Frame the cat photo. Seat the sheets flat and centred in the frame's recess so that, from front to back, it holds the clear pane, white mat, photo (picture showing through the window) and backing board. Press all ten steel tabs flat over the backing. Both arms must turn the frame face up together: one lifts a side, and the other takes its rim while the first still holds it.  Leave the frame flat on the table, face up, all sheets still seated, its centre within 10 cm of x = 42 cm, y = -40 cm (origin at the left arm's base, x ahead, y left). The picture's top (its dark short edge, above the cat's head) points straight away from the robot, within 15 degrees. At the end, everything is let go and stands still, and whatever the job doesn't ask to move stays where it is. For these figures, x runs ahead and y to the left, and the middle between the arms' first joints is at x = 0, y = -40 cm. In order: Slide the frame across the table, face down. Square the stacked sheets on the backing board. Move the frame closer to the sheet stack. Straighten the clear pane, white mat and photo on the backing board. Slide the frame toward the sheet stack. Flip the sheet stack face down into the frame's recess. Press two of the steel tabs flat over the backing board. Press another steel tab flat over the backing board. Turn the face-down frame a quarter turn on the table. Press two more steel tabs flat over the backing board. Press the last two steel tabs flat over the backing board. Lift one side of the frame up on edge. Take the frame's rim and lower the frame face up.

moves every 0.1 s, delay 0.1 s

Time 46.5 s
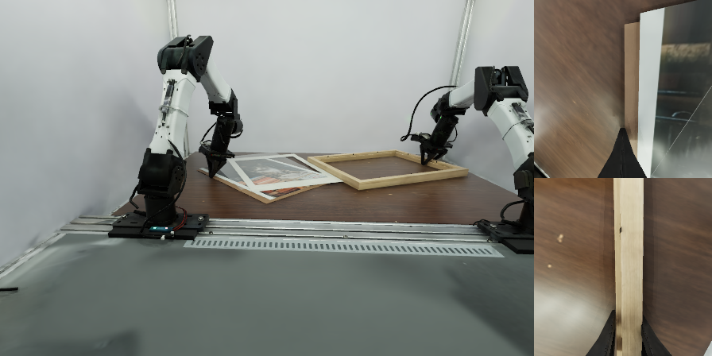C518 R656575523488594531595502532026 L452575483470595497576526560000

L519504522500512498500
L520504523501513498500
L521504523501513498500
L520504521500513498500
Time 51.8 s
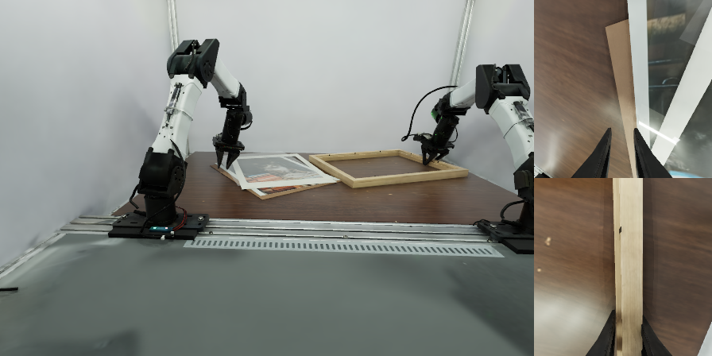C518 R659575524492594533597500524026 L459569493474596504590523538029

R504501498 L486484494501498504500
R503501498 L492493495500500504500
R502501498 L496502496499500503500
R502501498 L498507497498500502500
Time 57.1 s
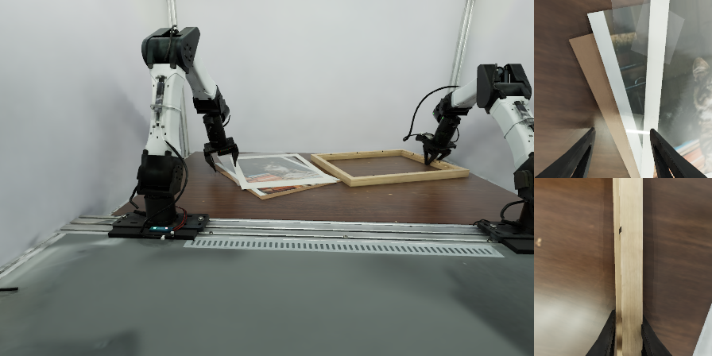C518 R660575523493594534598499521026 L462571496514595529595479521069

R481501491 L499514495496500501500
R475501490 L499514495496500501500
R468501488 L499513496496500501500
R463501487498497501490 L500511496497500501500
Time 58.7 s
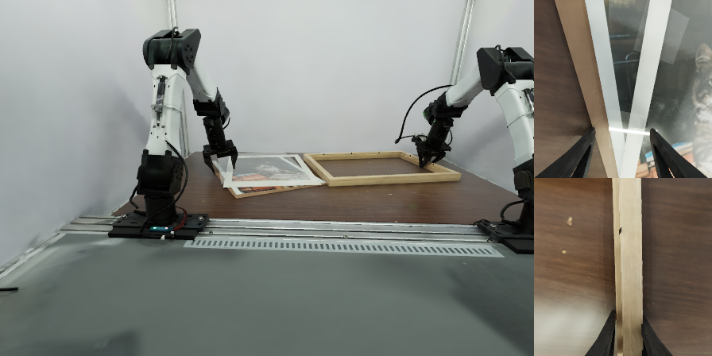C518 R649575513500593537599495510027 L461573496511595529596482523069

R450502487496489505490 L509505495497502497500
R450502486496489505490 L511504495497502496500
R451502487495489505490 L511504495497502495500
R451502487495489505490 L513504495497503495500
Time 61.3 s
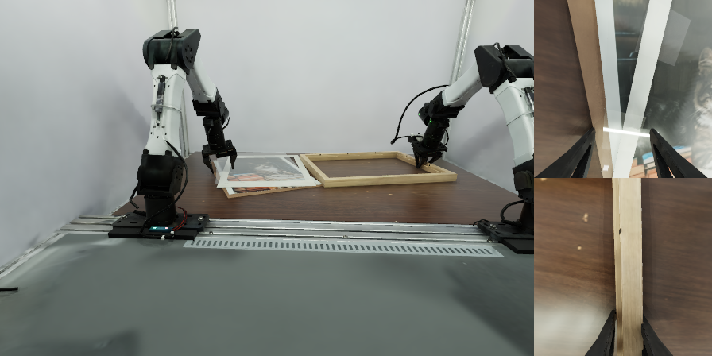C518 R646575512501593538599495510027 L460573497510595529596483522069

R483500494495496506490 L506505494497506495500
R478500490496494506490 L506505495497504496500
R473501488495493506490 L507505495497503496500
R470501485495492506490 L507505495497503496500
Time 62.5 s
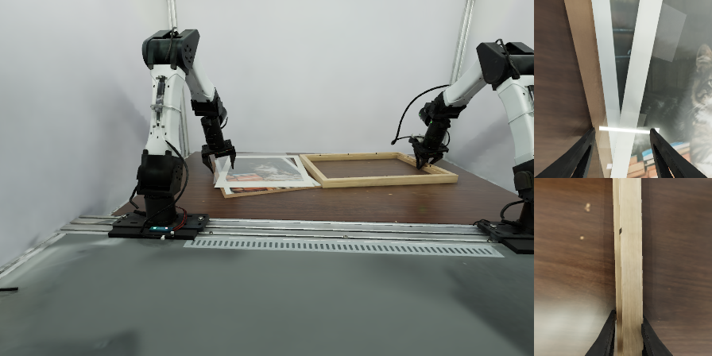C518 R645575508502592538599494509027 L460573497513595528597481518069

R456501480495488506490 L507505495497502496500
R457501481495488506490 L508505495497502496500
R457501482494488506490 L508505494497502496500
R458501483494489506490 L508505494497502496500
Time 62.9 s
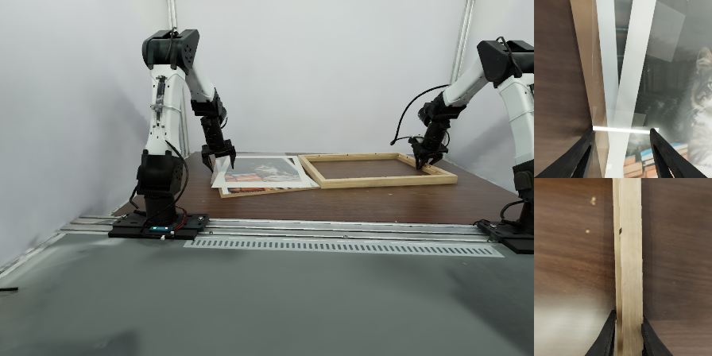C518 R643575506502592538599494509027 L460573497514595528596481518069

R459501484494489506490 L509505494497502496500
R459501485494489506490 L509505494497503496500
R459501485494490506490 L508505494497503497500
R460501485494490506490 L508505494497502497500
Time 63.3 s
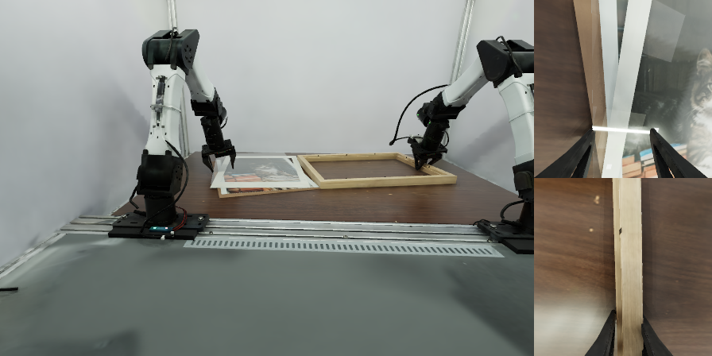C518 R642575506502592538599494509027 L460573497514595529596480518069

R462501485494490506490 L508505494497502497500
R463501485494490506490 L508505494496502497500
R465501485494490506490 L508505494496502497500
R465501485494490506490 L508505494496502497500
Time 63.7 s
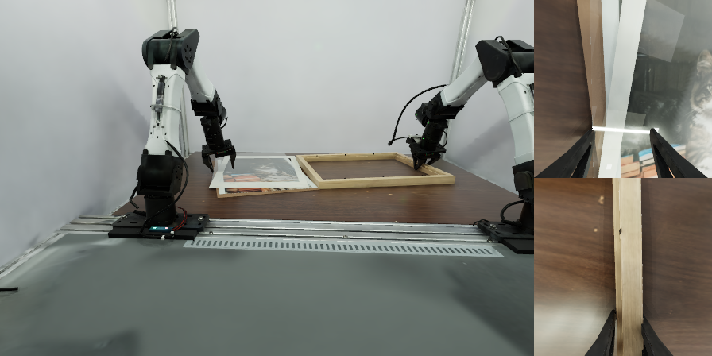C518 R641575506502592538599494509027 L460573497514595529596480518069

R465501485494490506490 L508505494496502497500
R465501486494490506490 L508505494497502497500
R465501486494490506490 L508505494496502497500
R465501485494490506490 L508505494496502497500
R465501485494490506490 L508505494496502497500
R465501485494490506490 L508505494497502497500
R467501486495490506490 L508505494497502497500
R471500487495490506490 L508505493496502497500
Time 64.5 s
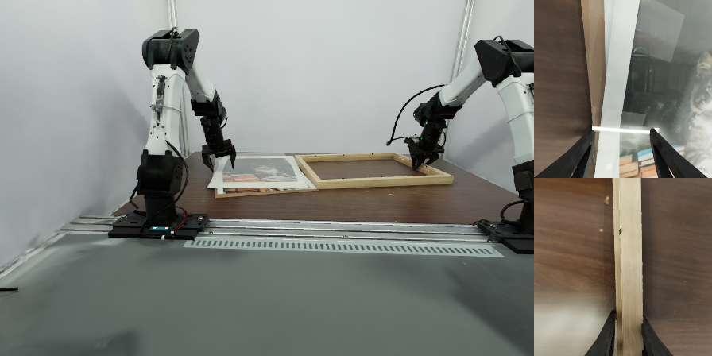C518 R639575506502592538599494509027 L460573497514595529596480518069

R476500488495491506490 L508505493496502497500
R481500490495492506490 L508505493496502497500
R484500490495493506490 L507505493496502497500
R485500490496493506490 L507505493496502497500
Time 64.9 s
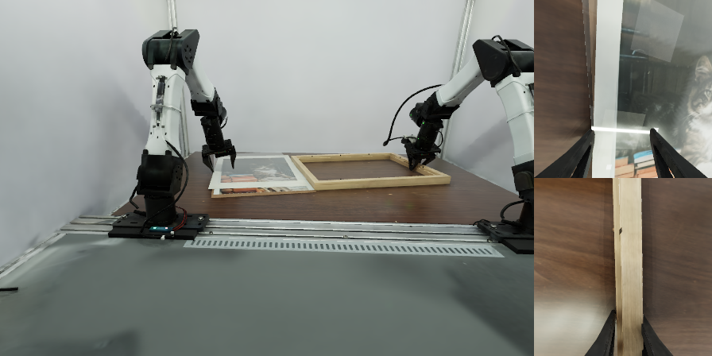C518 R636575505502592538599494511027 L460573497514595529596480518069

R486500491496493506490 L507505493496502497500
R487500491496493506490 L508505493496502497500
R487500492496493505490 L508505493496502497500
R489500495498494505490 L507505493496502497500
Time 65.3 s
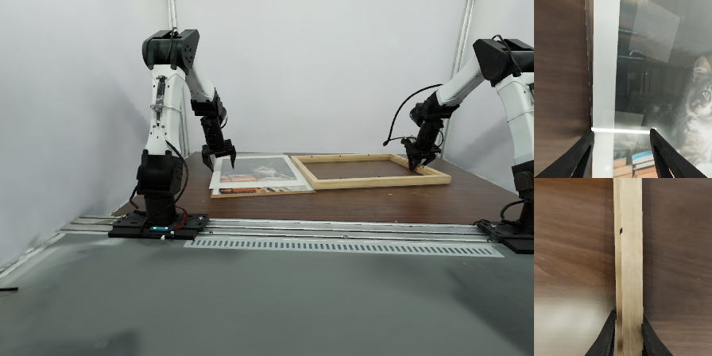C518 R636575504500593536599496512027 L460573497514595529596480518069

R490500497498495504490 L507505493496502497500
R490500498499495504490 L507505493496502497500
R491500498499495504490 L508505493496502497500
R491500498499495504490 L507505493496502497500
R491500498499495504490 L507505493496502497500
R491500498499495504490 L508505493496502497500
R491500498499495504490 L507505493496502497500
R491500498499495504490 L507505493496502497500
R491500498499495504490 L508505493496502497500
R491500498499495504490 L507505493496502497500
R490501495499497504490 L509503494497504497500
R489501492499499505490 L510501495498505497500
R491501485499500505490 L511501492498506497500
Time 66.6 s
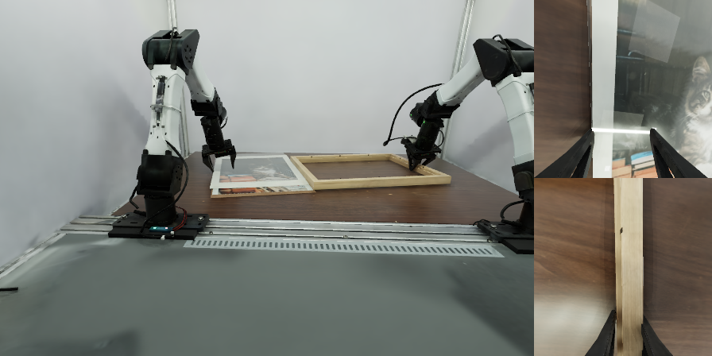C518 R635574503500594535599496512027 L460573497514595529597480517069

R492501480499500505490 L512502489498506497500
R494502475500501504490 L513502484498506497500
R496503474500501504490 L514502480498506497500
R497503473501502503490 L515502476497506497500
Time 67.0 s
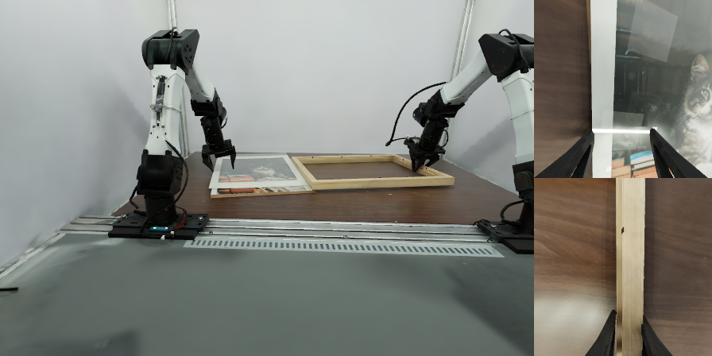C518 R635574495499594533599498510027 L460573497515594530597480515069

R498503473502501503490 L517502472496507497500
R499503474502501502490 L518502469495507497500
R500503475502501502490 L519502467495507497500
R500502477503501502490 L519502467494507497500
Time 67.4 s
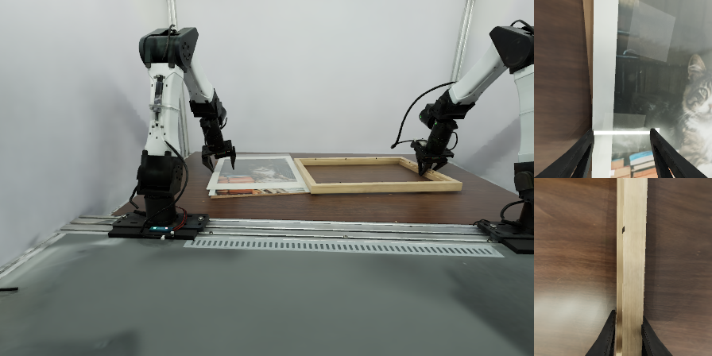C518 R636574484499595532600499507027 L461572494515594532597481511069

R501502477503501502490 L520502467494507497500
R501501477504502501490 L520502467494507496500
R502501478504502501490 L520502466494507496500
R502501479504502501490 L521502465493507496500
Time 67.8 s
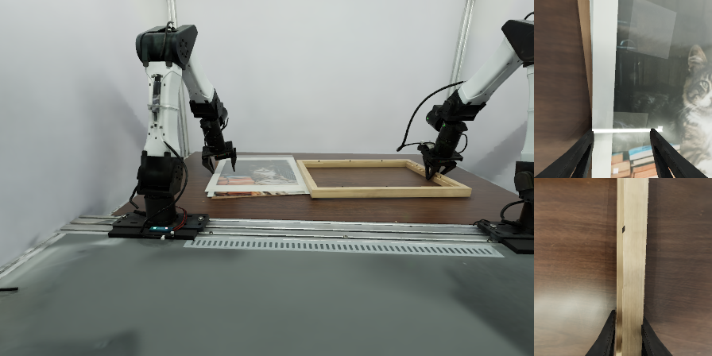C518 R637575474499595531600500504027 L462573489515594531598482508070

R503501481504502501490 L521502466493507496500
R503501481505502501490 L521502466493507495500
R503501481505502501490 L521502465493507495500
R503500481505502500490 L521501464493506495500
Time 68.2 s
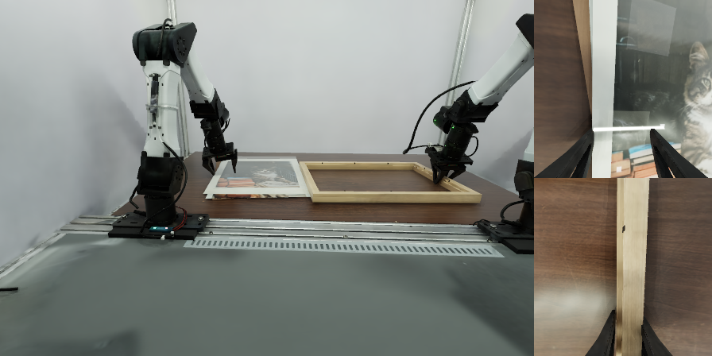C518 R638575463499595531600500501027 L464573485515594530598483505070

R504500482505502500490 L522501465493506495500
R504500484505502500490 L521501466493506494500
R504500487505502500490 L521501467493506494500
R503499492506501500490 L520501470494506494500
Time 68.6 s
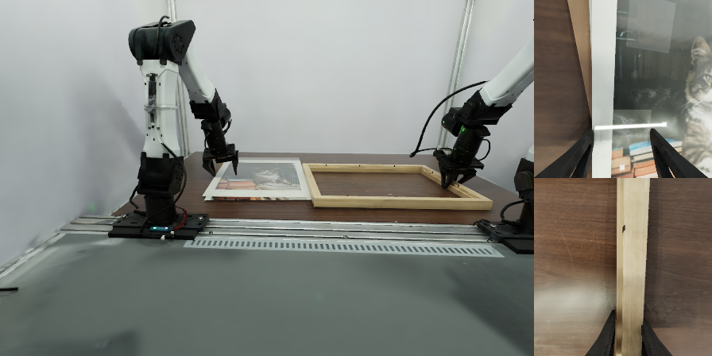C518 R638575454500595530600500499026 L465573481515594530599483502070

R503499497506501500490 L520501471494505494500
R503499500506501500490 L520501473494505494500
R503499503506501500490 L519501475493505494500
R503499504506501500490 L519501476493504494500
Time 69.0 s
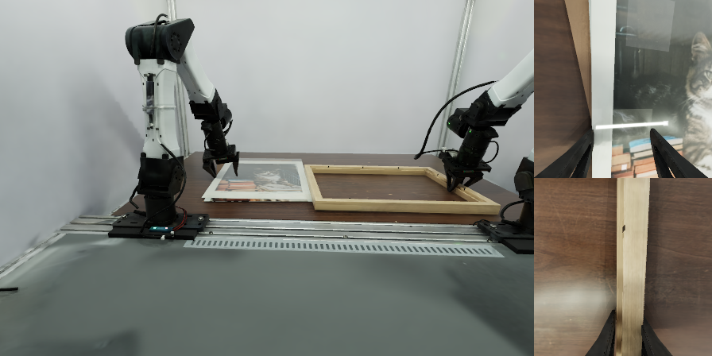C518 R639575449500595530600500498026 L466573478515594530599484500070

R503499507506501500490 L518500477493504493500
R503499506506501500490 L518500476493504493500
R503499506506501500490 L519499475493504493500
R503499507506501500490 L518499476493504493500
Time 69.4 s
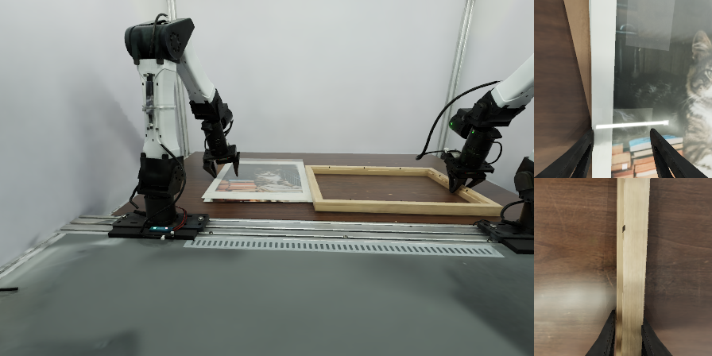C518 R639575447500595530600501497026 L466573477515594529599484500070

R502499509506500499490 L518499477493504493500
R502499512506500499490 L518499479494504493500
R502499513506500499490 L518499479494504493500
R502499513506500499490 L518499479494504493500
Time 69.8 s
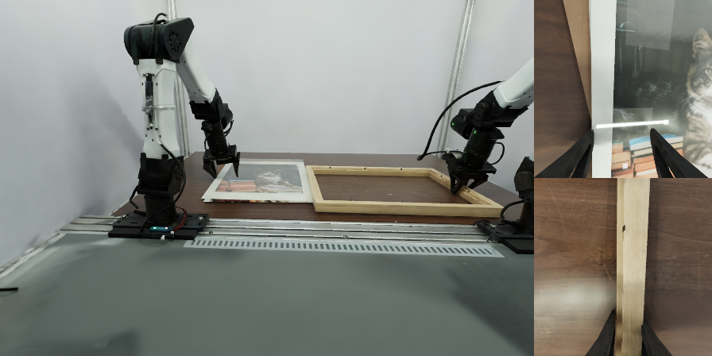C518 R639575446500595530600501497026 L466573477515594529599484500070

R502499513506500499490 L518499479494504493500
R502499513506500499490 L518499480494504493500
R502499513506500499490 L518499480493504493500
R502499513506500499490 L517499480493504493500
R502499514506500500490 L517499480493504493500
R502499513506500500490 L518499480494504493500
R502499513506500500490 L518499480494504493500
R502499513505500499490 L518499480493504493500
R502499512505500499490 L517499480493504493500
R500500500500500500490 L500500500500500500500
R500500500
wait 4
R503499501503500500490
R506498501506500501490
R511496502506500502490
R516494506506500503490
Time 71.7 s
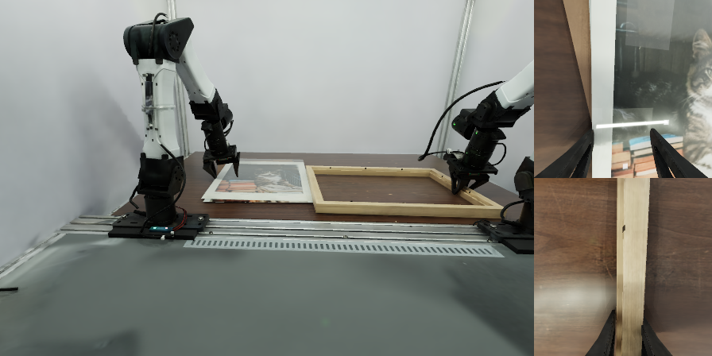C518 R639575443500595532600501498026 L466573477515594529599484500070

R523493519505501502490
R529492531505503502490
R528492544505505501490
R526491552506507501490
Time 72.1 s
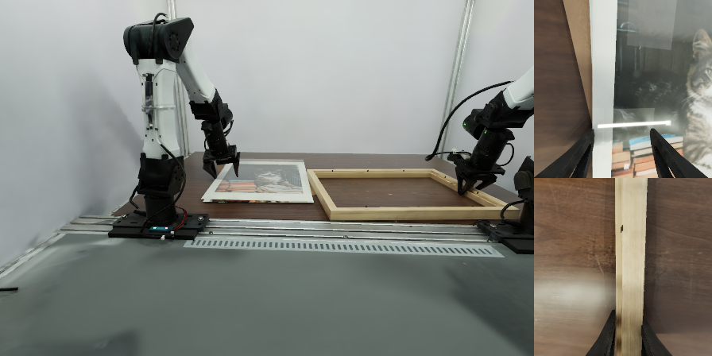C518 R644575445496596529600502506026 L466573477515594529599484500070

R523491553507509501490
R521493541508512501490
R519493539508514500490
R518493538509515500490
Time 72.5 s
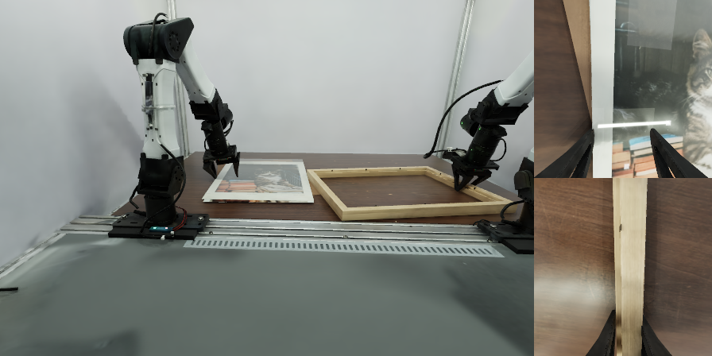C518 R645575452495596527599502511026 L466573477515594529599484500070

R518494541509515500490
R519494540509516500490
R519494539509516500490
R500500500500500500490
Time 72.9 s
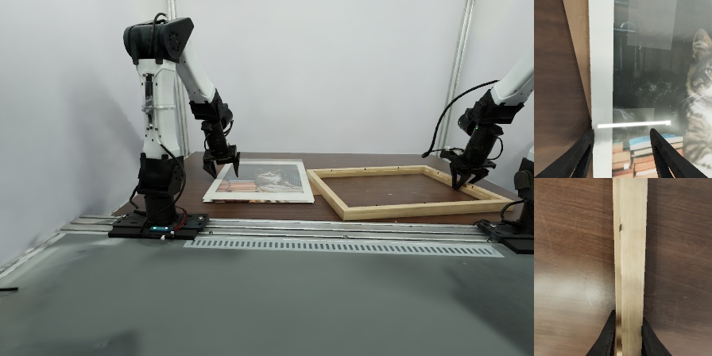C518 R646575455495596527599502512026 L466573477515594529599484500070

R500500500
R500501495
hold
hold
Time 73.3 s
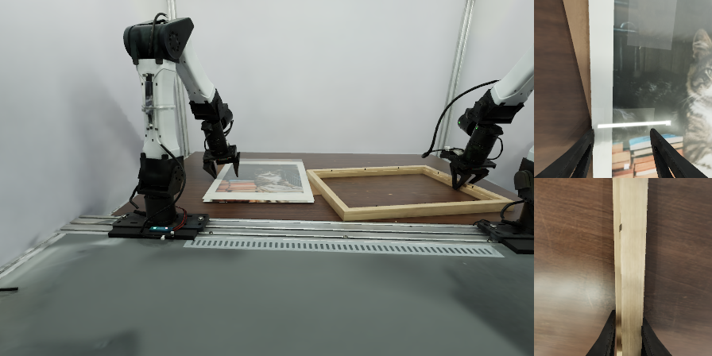C518 R646575455495596526599502513026 L466573477515594529599484500070

hold
R500495501501501502490
R501490502501501503490
R501484503502501504490
R501479505503501505490
R502478507503501505490
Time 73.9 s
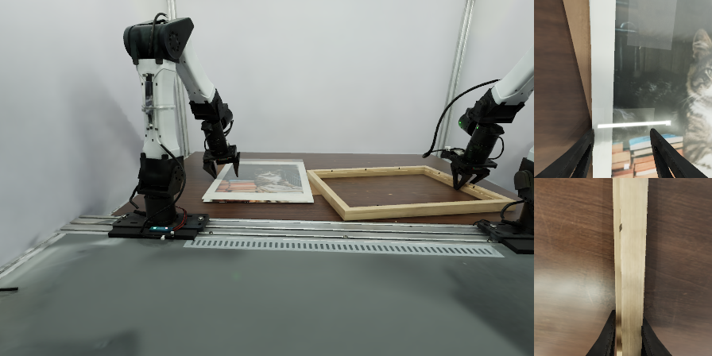C518 R646574453495597524599502513026 L466573477515594529599484500070

R502479511504501505490
R501480515506502505490
R500482517507503506490
R501483520507505506490
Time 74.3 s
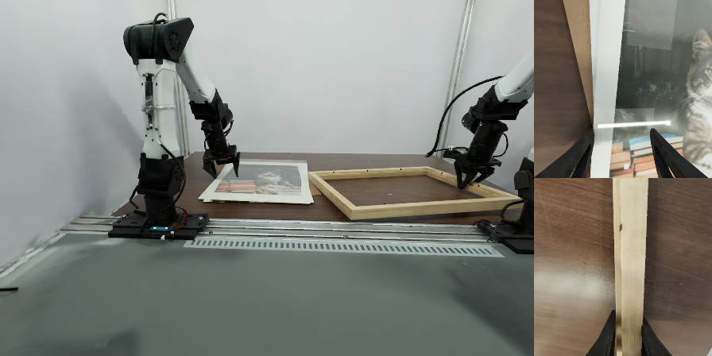C518 R647573451495598522599502515026 L466573477515594529599484500070

R501483524507506506490
R503483530508509506490
R504483536508512506490
R505484542509514506490
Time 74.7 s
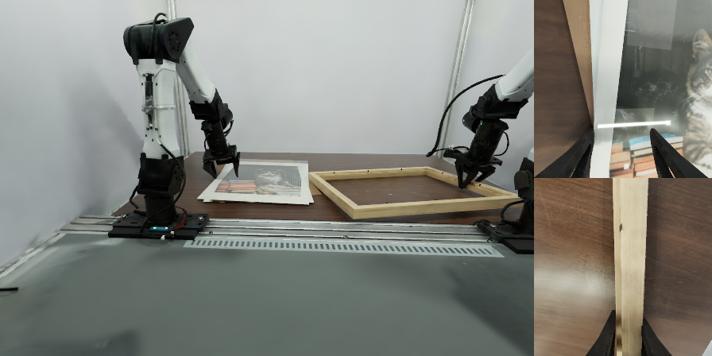C518 R647573451495598520599502516026 L466573477515594529599484500070

R506484545509517505490
R507484546510520505490
R509484546510523505490
R510484543510523505490
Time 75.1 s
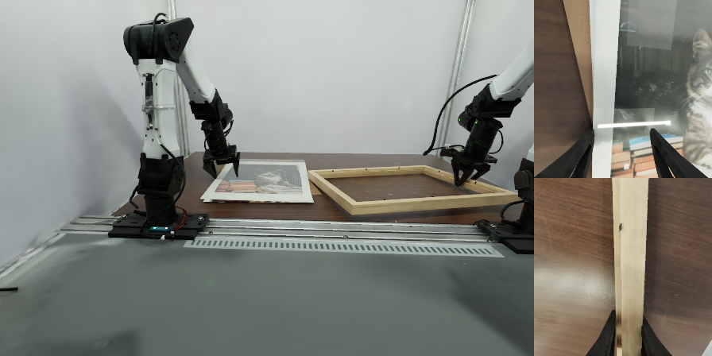C518 R647573456494598519599503515026 L467573477515594529599484499070

R511484542510524505490
R512488537510522504490
R511492534511521504490
R512496531510520502490
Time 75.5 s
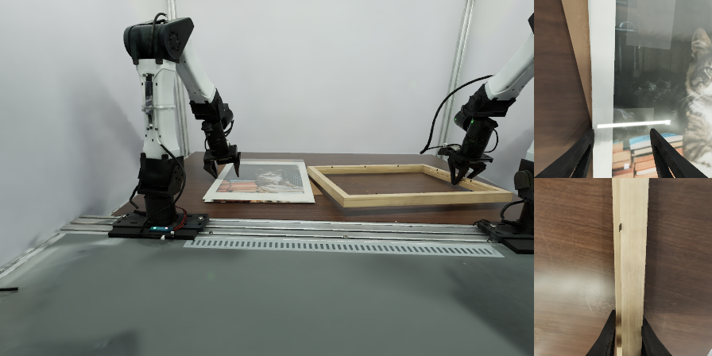C518 R647573459494598519599504511026 L467573476516594529599483499070

R513499529510519501490
R514500526509519501490
R515501523508518500490
R516502519506518499490
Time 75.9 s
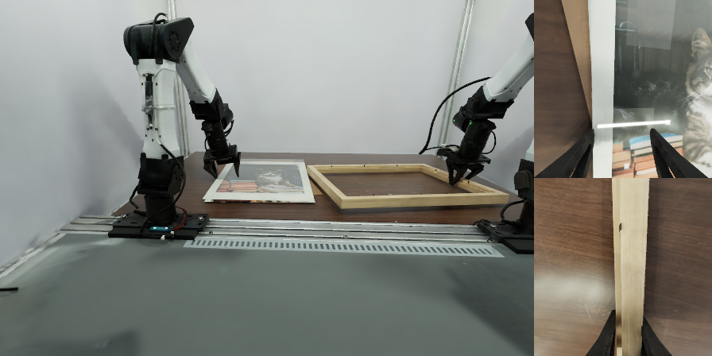C518 R647574461494598521599503511026 L467573476516594529599483499070

R517503517506518498490
R517501517505518498514
R516499516506519499505
R516495516510519499515
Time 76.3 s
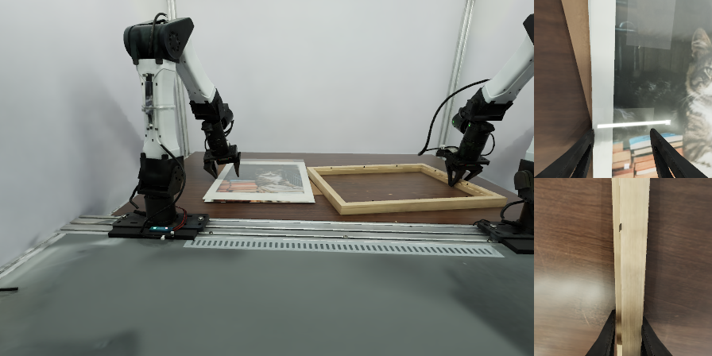C518 R646575461493597522599504511035 L467573476516594529599483499070

R520492517515520497508
R520493516515520497508
R523493517512520497500
R524493520510520497500
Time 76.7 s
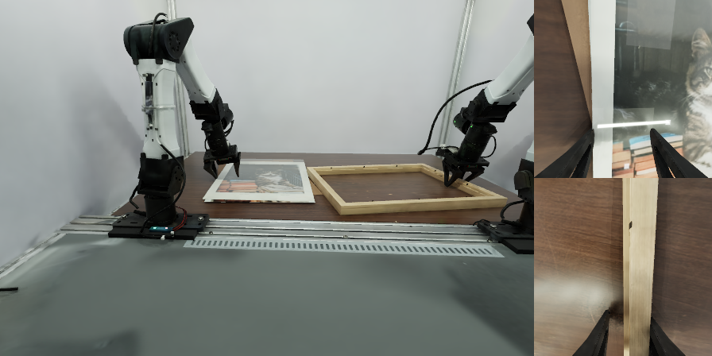C518 R645575460492596527599505511042 L467573476516594529599483499070

R523493518508520497500
R523493519508520497500
R524493518508520497500
R522493518508518497500
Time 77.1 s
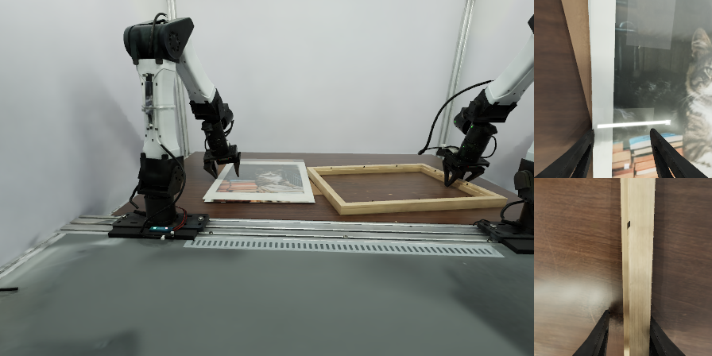C518 R645575461493596528600505508042 L467573476516594529599483499070

R519493517508516497500
R513494516507512498500
R507494513505508499500
R504495511504506500500
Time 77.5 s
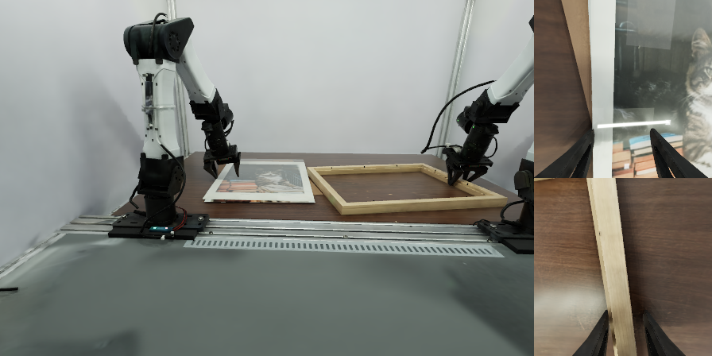C518 R649574463498595532600502498042 L467573476516594529599483499070

R503496508503504500500
R502497507502502500500
R501497505
R501498504
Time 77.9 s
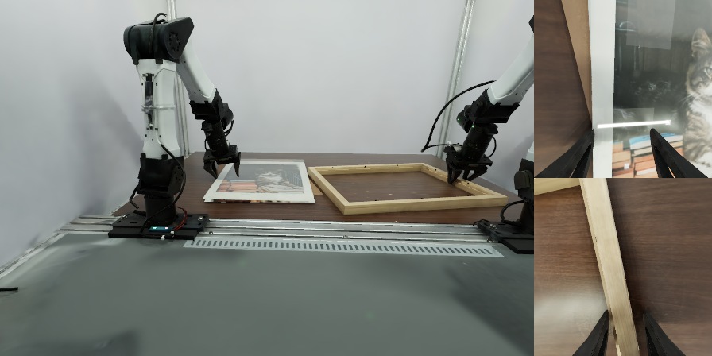C518 R650574464500594534600503494042 L467573476516594529599483499070

R501498503
R500498503
R500498502
R500498501
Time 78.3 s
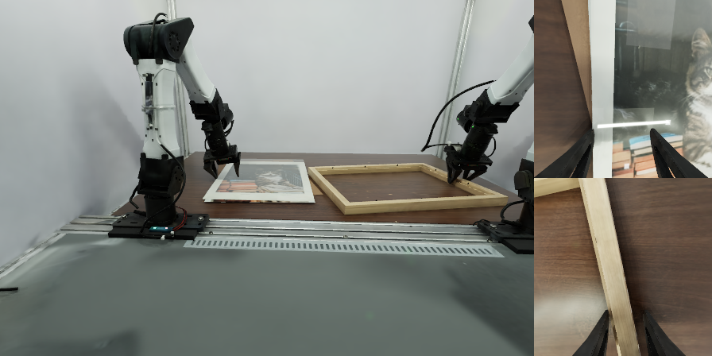C518 R650574465500594534600502494042 L467573476516594529599483499070

hold
hold
hold
R498500499
